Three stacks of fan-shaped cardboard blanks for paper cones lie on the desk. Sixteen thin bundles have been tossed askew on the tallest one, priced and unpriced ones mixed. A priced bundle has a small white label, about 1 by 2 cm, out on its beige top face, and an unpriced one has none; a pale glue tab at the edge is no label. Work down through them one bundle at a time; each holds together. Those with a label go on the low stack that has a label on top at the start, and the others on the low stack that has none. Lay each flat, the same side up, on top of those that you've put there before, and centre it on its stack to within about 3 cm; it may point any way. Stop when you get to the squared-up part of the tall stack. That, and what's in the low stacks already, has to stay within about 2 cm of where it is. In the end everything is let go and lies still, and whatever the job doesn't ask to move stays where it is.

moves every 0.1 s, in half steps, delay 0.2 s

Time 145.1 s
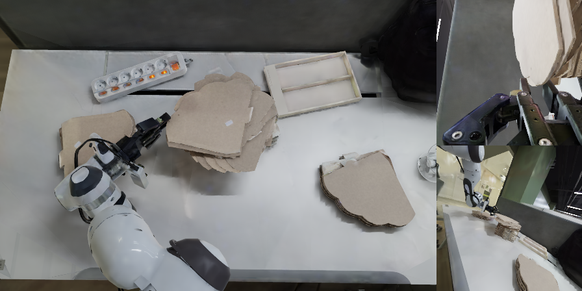C572 R467758353572509569494600494023e484678239

R498494499500498500477
R500492500500498500481
R500488500501500498491
R498470499
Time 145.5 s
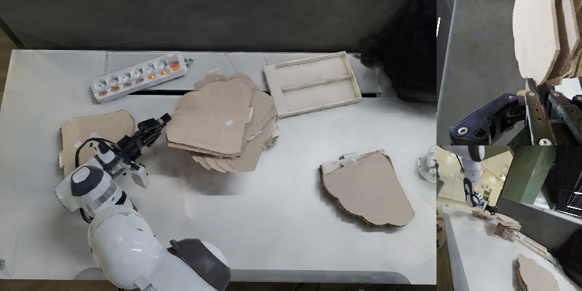C572 R467757353572509569494600493006e484677239

R497452497
R494442495
R495450493
R498476493
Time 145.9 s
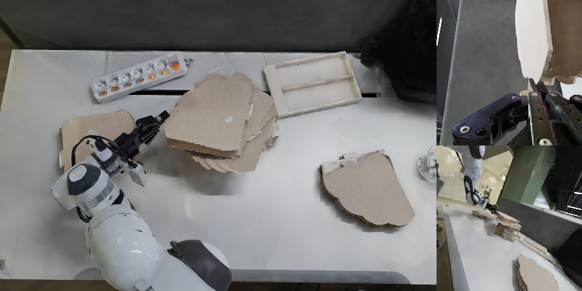C572 R466751354572509569494600494004e485674238

R500492497
hold
hold
hold
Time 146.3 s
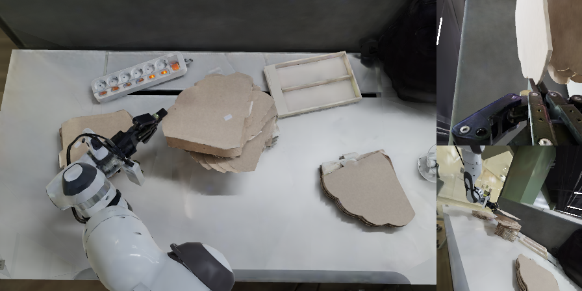C572 R466746353572509569494600494004e485669237

hold
R476498485500490500496
R453498472500480500496
R418498447500466500496
R405498438500460500496
R393504434500456500496
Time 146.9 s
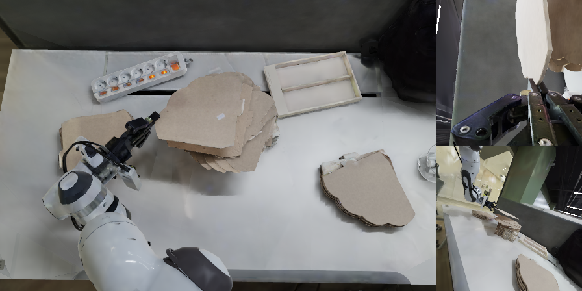C572 R458746349564509576495600493004e484666234

R393508434500454500496
R391516434499454502496
R393518434499454502496
R391522434499454502496
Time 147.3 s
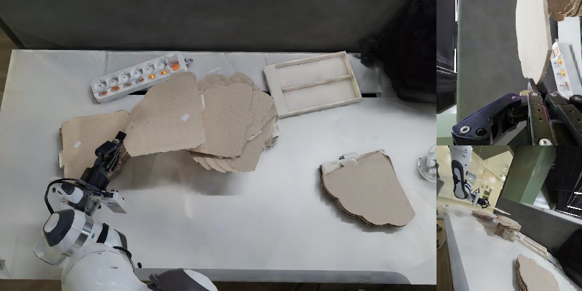C572 R435748335537509592497600491004e482659225

R391528434499454502496
R395542438497456500496
R398552440496458499496
R415576452494466500496
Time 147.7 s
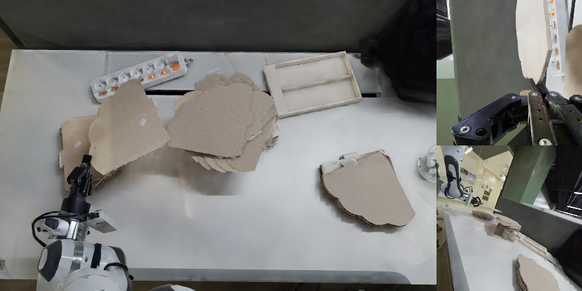C572 R412753321505511599500599489004e480658219

R426588460493472502496
R456584480494484500496
R480568493497492500496
R494538500
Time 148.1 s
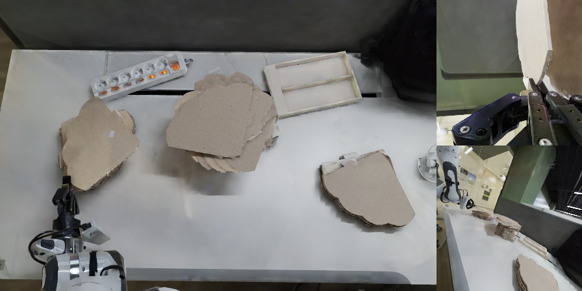C572 R396769311483515597503599485004e476665218

R494522500
R497506500
hold
hold
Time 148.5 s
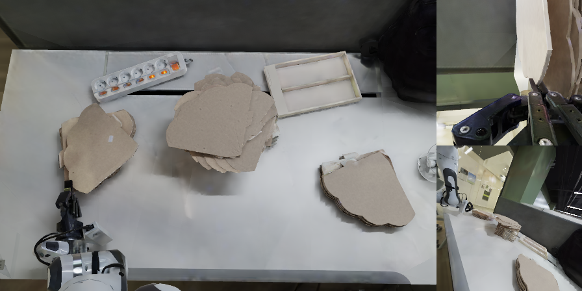C572 R395776310481516597503599484004e474671219

hold
R499506502491500498514
R499510502483500496506
R499512504471500493509
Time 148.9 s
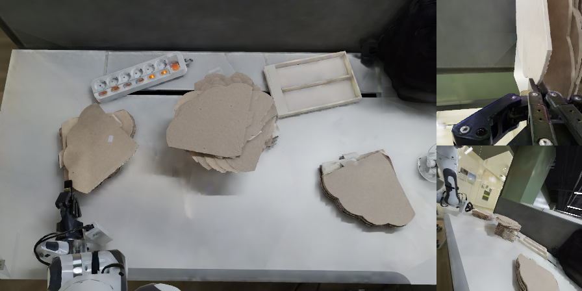C572 R395777310481516597503599484005e474671220

R502510504466500494500
R503510497471500493500
R504508493480500496500
R506504463491500498500
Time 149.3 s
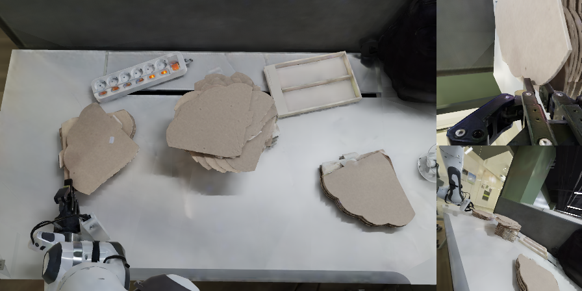C572 R394779311482535592507594465015e477667223

R511500438
R528470450500504500500
R541446475498506499500
R565418504493510499500
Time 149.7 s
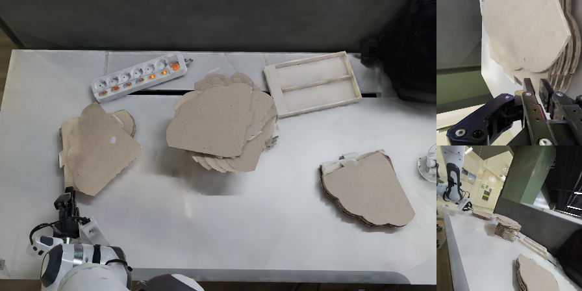C572 R396779304482541589508591460015e480661223

R583408509490512499500
R594404508491514498500
R593408506491514498500
R594412508490514499500
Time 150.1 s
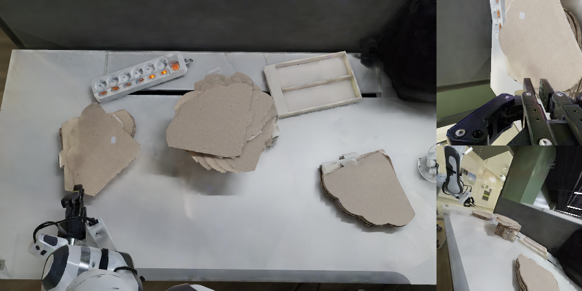C572 R409763304489544589505590456015e489646219

R596410509490514499500
R598410509489514498500
R598414506489516498500
R598416506489516501500
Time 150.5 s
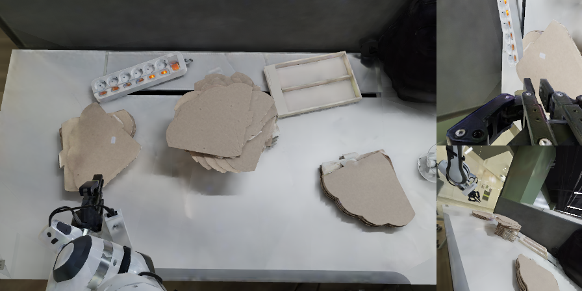C572 R428743307498549587501587451015e505630214

R601418506489514501500
R602420504489514501505
R604420503489516501505
R603422500489516501505
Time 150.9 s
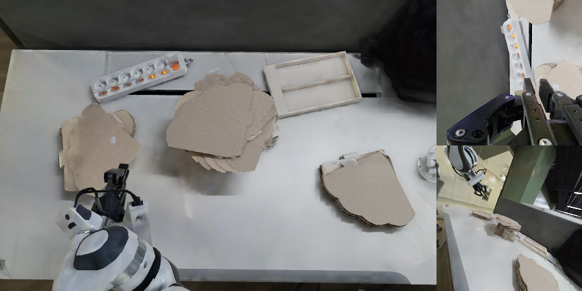C572 R449725309508555583494584445015e523620205

R605424499489514501500
R608426498490516502500
R607428495489516504500
R599434493490514502500
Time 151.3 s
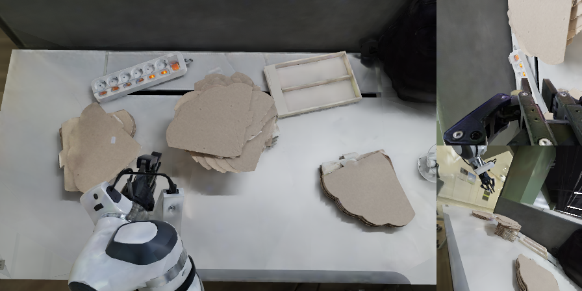C572 R470709310517560578487580441021e540615194

R593440494490514502500
R569460494492510501500
R546474495493506502500
R520490496
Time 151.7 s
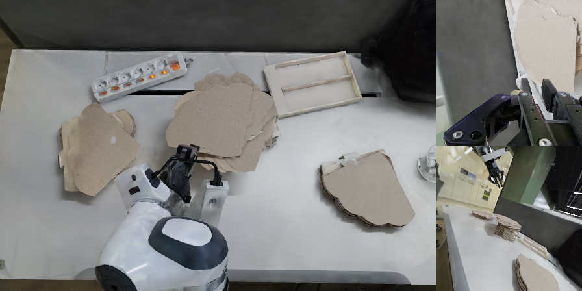C572 R491695310524565572479576438021e553615183

R505498497
R497502497
hold
hold
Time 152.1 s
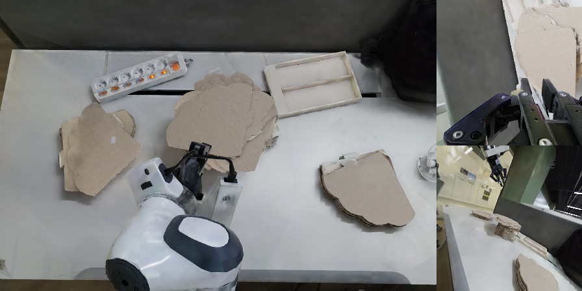C572 R495693309525567570478575437021e555615181

hold
R486526504504500498500
R475552507511502496500
R457592516519502493500
R449610522525502493500
R444620528529502491500
R444620531529502491500
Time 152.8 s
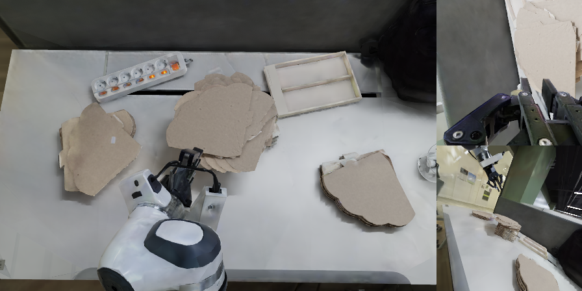C572 R489706311528560575480580444021e546615188

R447618533528502490500
R451620535528502490500
R459616538526502491500
R464612538525502493500
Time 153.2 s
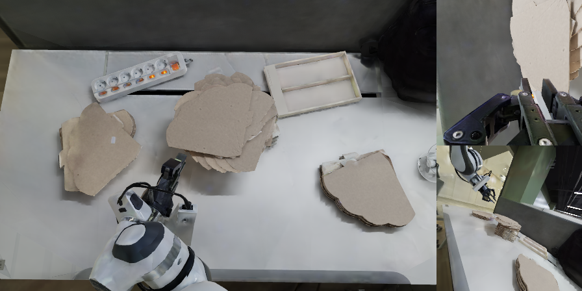C572 R479732316533542584485591460021e523621208

R483578535518500495500
R493550529512500495500
R500514516
R498500506
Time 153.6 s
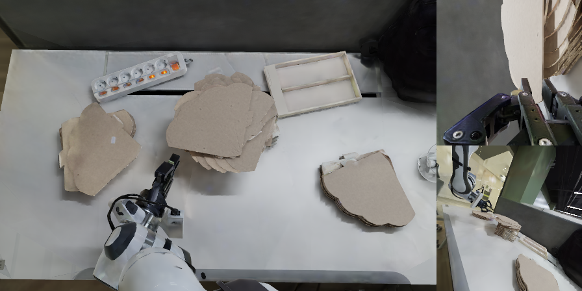C572 R474753323536527589490596474021e504635224

R497496500
hold
hold
hold
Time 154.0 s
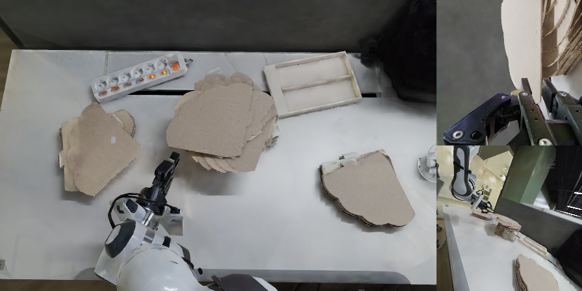C572 R473754324537526589491597476021e502637225

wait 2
R500512503510500498500
R500522506519500493500
R502532513525500490500
R503528521524500491500
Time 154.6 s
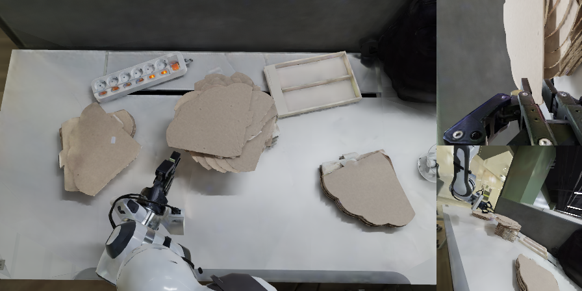C572 R474754324537522590492598480021e501639226

R509510535512500495500
R513502540
R512496537
R511500533
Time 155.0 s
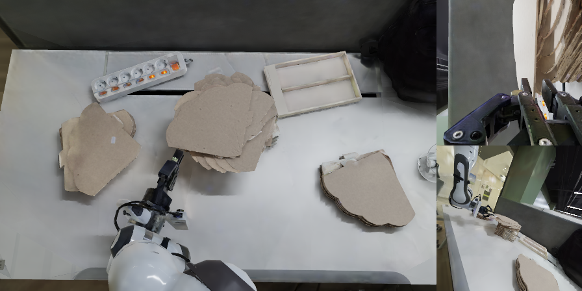C572 R476759329537508592497600493021e494648230

R505502515
R499502504
R496500499500500500479
R497500500500500500479
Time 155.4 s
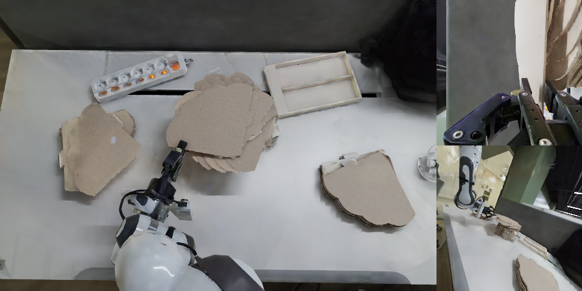C572 R478758334537508592497600492021e495648232

R500494500500500500483
R500490500500500500493
R500472497
R498454496
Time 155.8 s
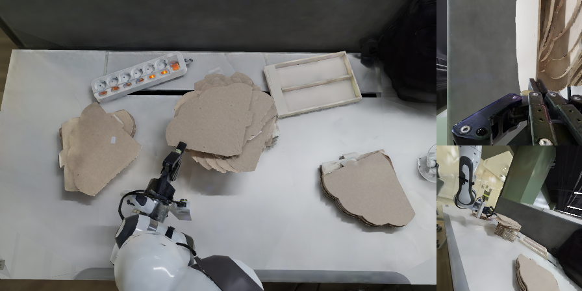C572 R477758334537508592497600492003e496647231

R498446493
R498454490
R500480494
R500496497
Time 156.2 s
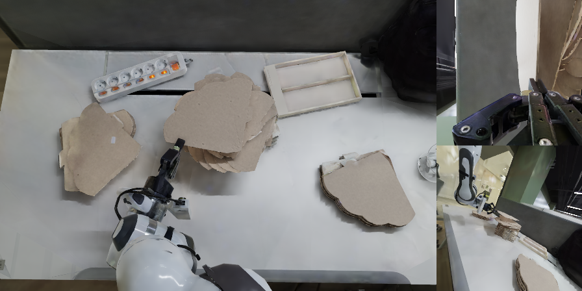C572 R477749333537508593497600492003e499642228

hold
hold
hold
hold
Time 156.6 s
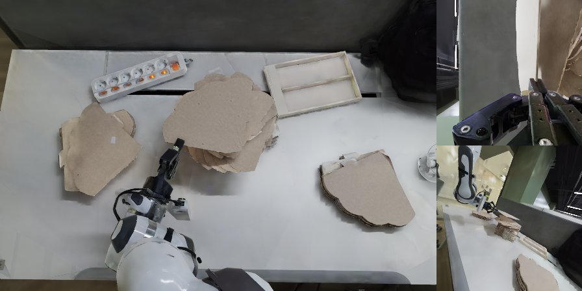C572 R477747333537508593497600492002e500640227

R522494487500504500498
R545490473500508500498
R583482453500512500498
R604480445500516500498
R620486445500518500498
R620494448499516502498
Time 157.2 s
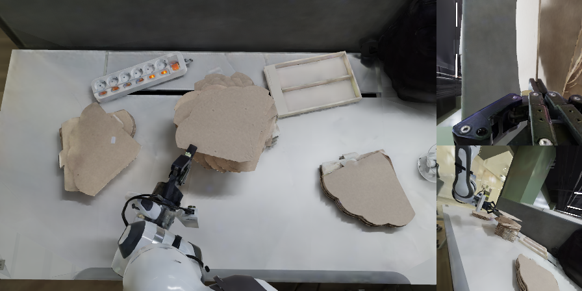C572 R489745326543508590497600492002e503636225

R624504455499516502498
R629506456499516502498
R626514462500516500498
R624520465500516500498
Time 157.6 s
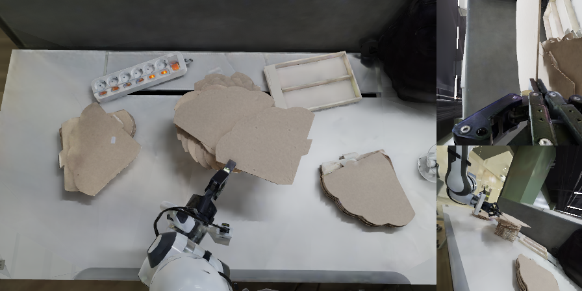C572 R514744316555509583495600492002e511630222

R624528470499516502498
R623532475497514503498
R622540476497514503498
R622546476499514502498
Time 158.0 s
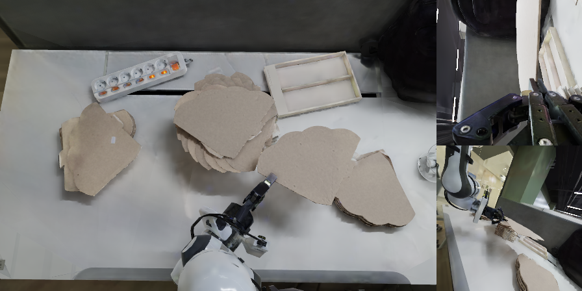C572 R541749309565510576494599492002e515629224

R616556479497514503498
R615560481496512505498
R604568484496512505498
R596576488497512503498
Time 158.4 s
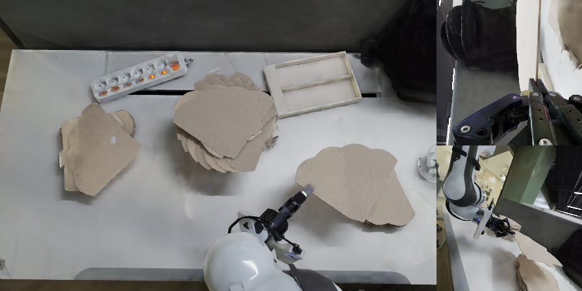C572 R566759304573513568491599491002e518634233

R559574493499506502498
R532566496500502503498
R507540501
R500524503
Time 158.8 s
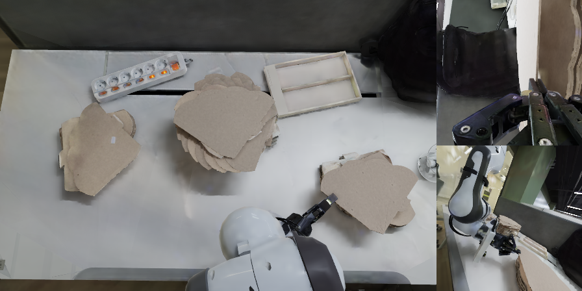C572 R583773301577515562489599490002e518644245

R499508502
hold
hold
hold
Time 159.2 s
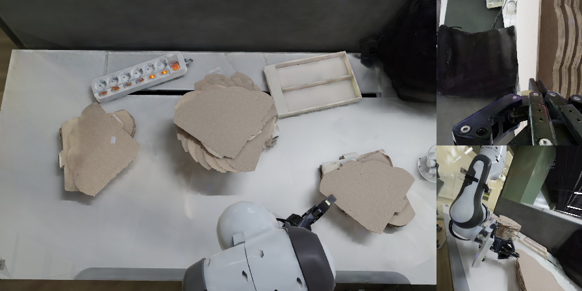C572 R583777301577516562488599490002e516649248

R501504498495500506514
R503508500488500514508
R503510503480500523509
R505510504478500528500
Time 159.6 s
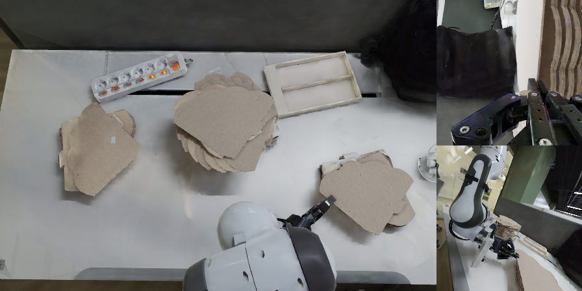C572 R583778301576519562485598488009e518647247

R500510500483500522500
R497506497488498514500
R475504480493498505500
R458498469
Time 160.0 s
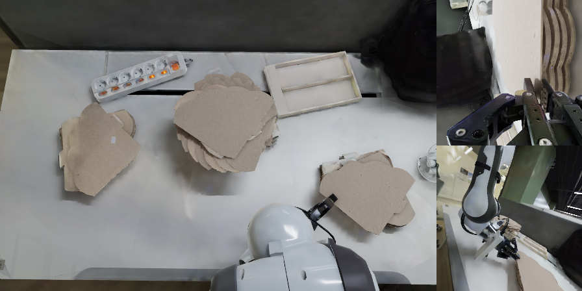C572 R584780301572539558469592476014e526638242

R450468472500498500500
R449446485500496500500
R440416498496492505500
R426402499495488506500
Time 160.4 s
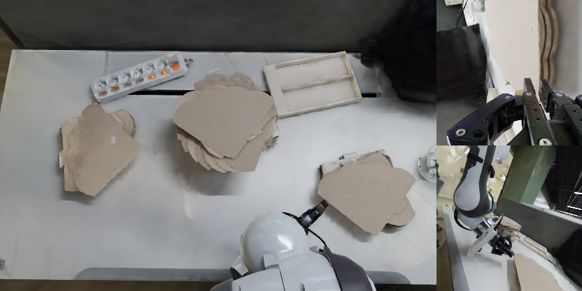C572 R576778297570541558468591474014e526634236

R415394503493484508500
R416398501492484506500
R417400507492484506500
R414400510492486506500
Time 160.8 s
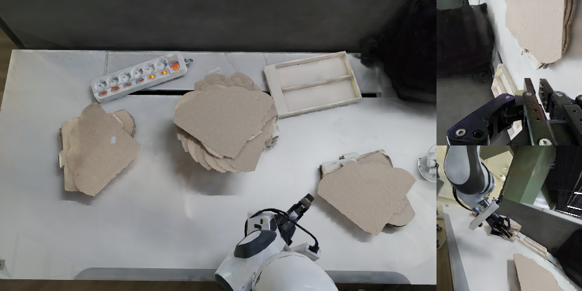C572 R560758298563546563467589468014e536620214

R410402509490484505500
R410404509490484505500
R410406512492484506506
R409406513490482505506
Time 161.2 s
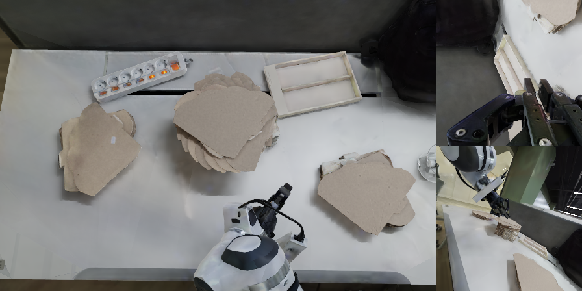C572 R542737300553552567468586459014e548615191

R407408515489482506505
R406408516489482506500
R403412517488482505500
R402414518489482504500
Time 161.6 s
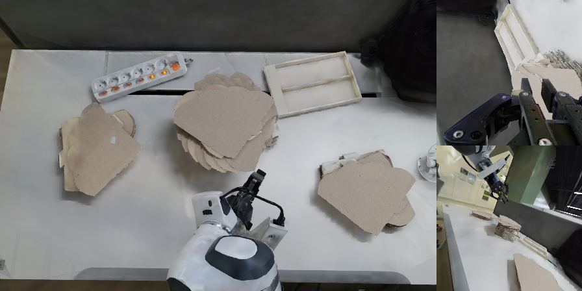C572 R523717304541558570470581450020e555616179

R406420516489482504500
R412426516490482505500
R436450513492488503500
R454466510494492500500
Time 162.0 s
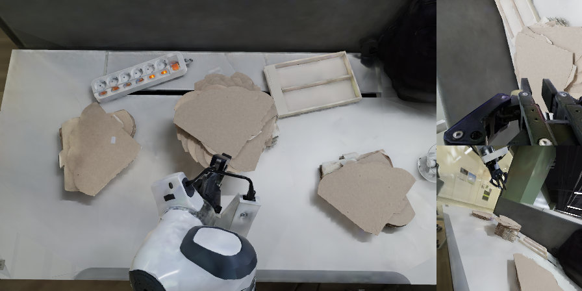C572 R503699307530564571475577441021e557616178

R479488506
R492496501
hold
hold
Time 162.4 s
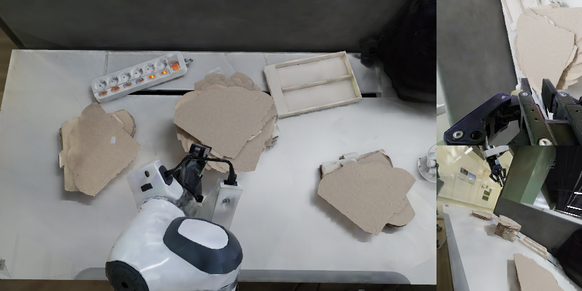C572 R495693309526567570477575437021e556616180

hold
hold
R485518514504504498500
R472538526508508497500
R449572546514514493500
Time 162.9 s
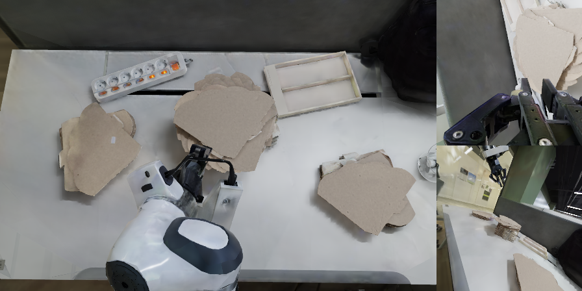C572 R495694309526567570477575438021e554615182

R439586558519518493500
R432594566522520490500
R431596567522520487500
R434596567522520487500
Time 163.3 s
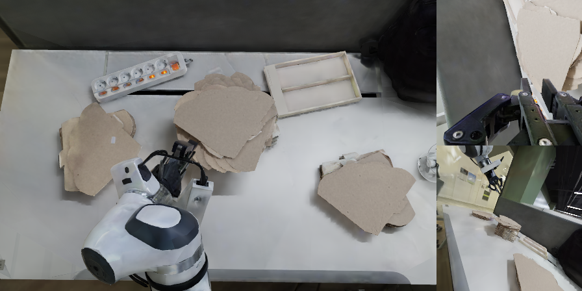C572 R486709317536558573474581448021e537616196

R437596567520520489500
R441598568519520487500
R442598569520520486500
R452598564520516486500
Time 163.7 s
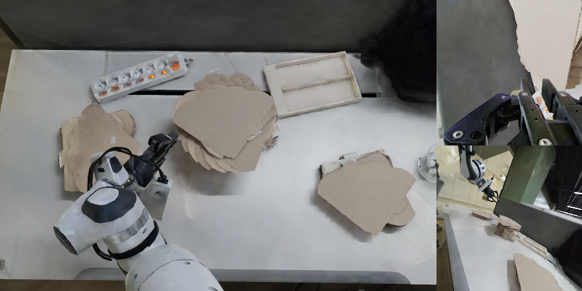C572 R473730330551544574475590464021e512629219

R463596558517514486500
R485568545512508489500
R495544533508506494500
R499516513
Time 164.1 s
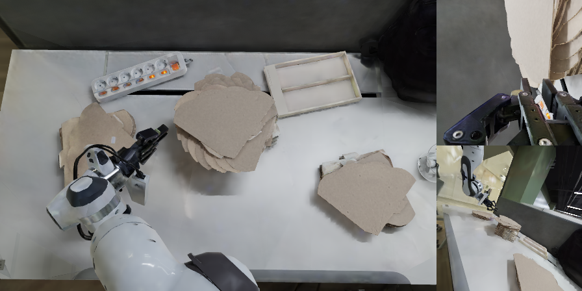C572 R465751342563529572481596478021e493652233

R499500504
R498496499
hold
hold
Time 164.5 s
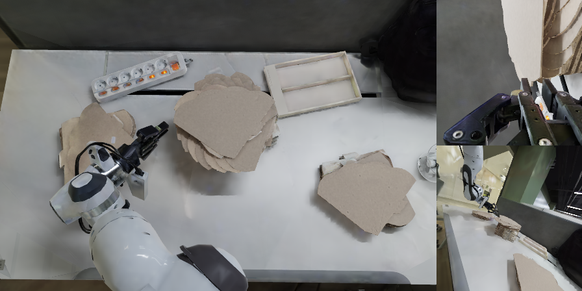C572 R465755345564526572482597481021e489660236

hold
R502510501509500492500
R506522505516500485500
R508530515521498482500
R513528522519498485500
R521506531509500492500
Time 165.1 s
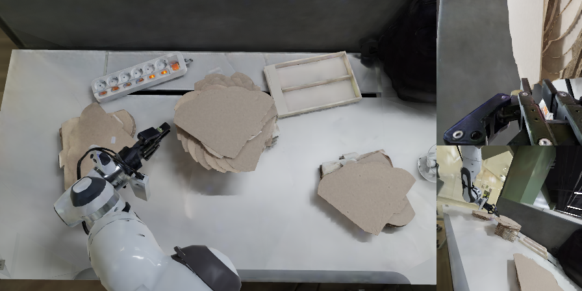C572 R467757345566516573489599487021e487664236

R522500533
R521496531
R519500527
R509502514
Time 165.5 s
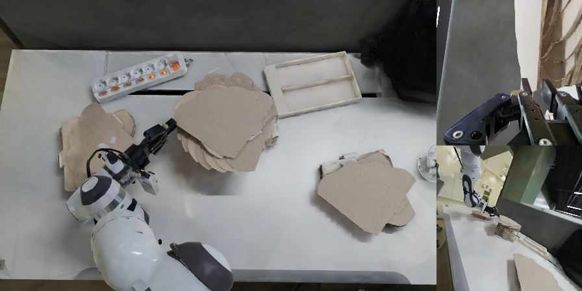C572 R471759351567509574495600493021e485671237

R499500504
R496500499500498500479
R499498502500498500479
R500494503500500500483
